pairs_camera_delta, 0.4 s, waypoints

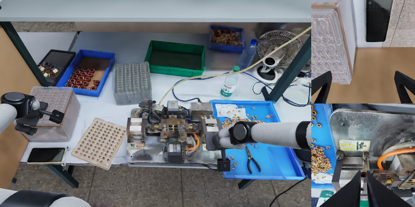R 234 163 801, -2 32 95, -100 4 -4, 8. L -486 83 785, -33 57 75, -2 79 -62, 85. Camera 877, 0 -62 -78

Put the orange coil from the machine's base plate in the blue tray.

R: position x=+106 y=+35 z=+53 rotation rx=+0.1 ry=+2.2 rz=+2.8 grip=-2 | L: position x=+0 y=+0 z=+0 rotation rx=+0.0 ry=+0.0 rz=+0.0 grip=+1
